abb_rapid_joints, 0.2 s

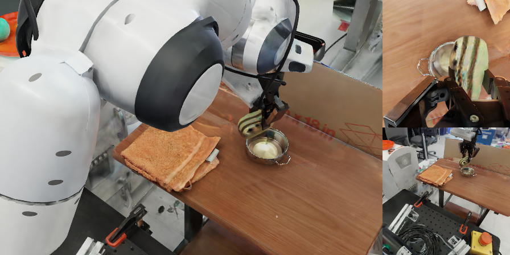R joints -9 28 14 -108 -11 136 28, 639 42 110, 0 0 -100, 30 95 0, 41. Camera -40 -326 890, 53 44 -73, 64 -77 0
MoveAbsJ [-9.3,27.5,14.2,-107.8,-10.7,135.8,28.3], vmax, fine, tool0;
g_MoveTo 40.7;

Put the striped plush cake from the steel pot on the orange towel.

MoveAbsJ [-8.8,25.6,14.8,-110.3,-10.8,136.5,29.6], vmax, fine, tool0;
g_MoveTo 1.2;
